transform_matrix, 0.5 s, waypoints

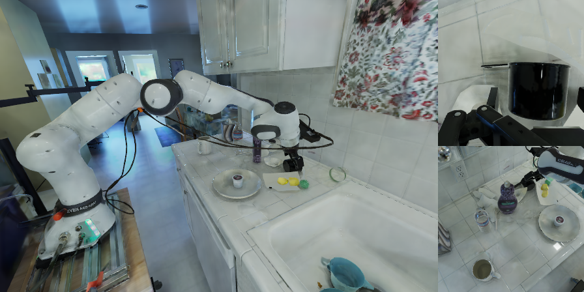R 838 -211 65, 48 19 -85, -24 -91 -34, 88. Camera 158 -687 486, 47 80 -38, 85 -53 -7
matrix: 0.842 -0.241 0.482 0.838 -0.370 -0.909 0.192 -0.211 0.392 -0.340 -0.855 0.065; gripper: 0.088

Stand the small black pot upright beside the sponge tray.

matrix: 0.841 -0.240 0.485 0.859 -0.363 -0.915 0.177 -0.210 0.401 -0.325 -0.856 0.031
